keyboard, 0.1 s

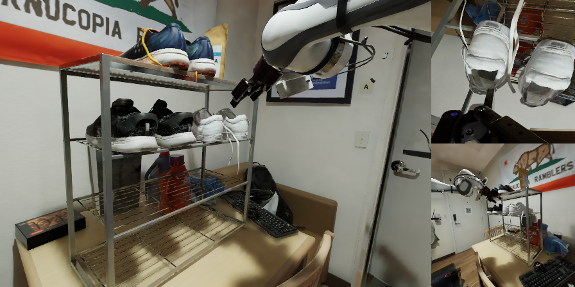R 83 -21 689, -38 63 68, -72 26 -64, 87. Camera 541, 1 16 99, 100 -6 0

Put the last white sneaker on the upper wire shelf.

esc
